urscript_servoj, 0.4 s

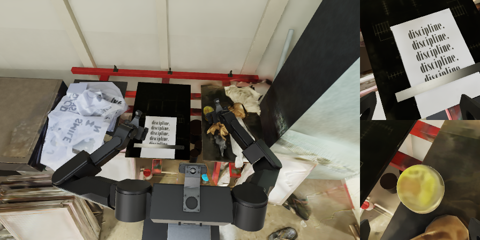R joints -45 31 51 -81 -50 -8 50, 590 -147 138, 62 32 -72, 47 -88 1, 95. L joints 32 -61 -39 124 61 27 -67, 402 271 229, 54 -20 -82, -36 -93 -1, 84. Camera -123 47 1238, 51 1 -86, 5 -100 2
servoj([-0.7907, 0.5351, 0.8877, -1.4114, -0.8758, -0.1352, 0.8782]) # right
rq_move(13) # right
servoj([0.5605, -1.0560, -0.6812, 2.1658, 1.0716, 0.4711, -1.1731]) # left
rq_move(40) # left

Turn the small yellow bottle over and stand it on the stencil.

servoj([-0.7866, 0.5132, 0.8825, -1.3736, -0.8610, -0.1596, 0.8527]) # right
rq_move(10) # right
rq_move(38) # left
